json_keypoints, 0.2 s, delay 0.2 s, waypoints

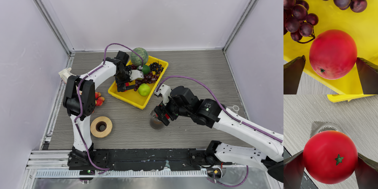R 183 -74 178, 43 55 -71, 79 -61 0, 76. L 424 149 63, 24 -21 -95, -96 -17 -20, 84. Camera -113 15 853, 50 2 -87, 0 -100 -3
{"right": {"points": [131.0, -140.1, 263.7, 145.3, -44.5, 178.0, 220.7, -103.2, 178.4]}, "left": {"points": [395.7, 174.3, 176.5, 374.0, 140.1, 52.2, 474.0, 157.5, 73.2]}}

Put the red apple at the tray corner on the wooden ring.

{"right": {"points": [133.2, -119.4, 240.6, 168.9, -34.6, 158.8, 211.4, -70.3, 159.1]}, "left": {"points": [396.3, 172.0, 166.8, 398.1, 142.9, 47.4, 449.4, 151.9, 57.8]}}
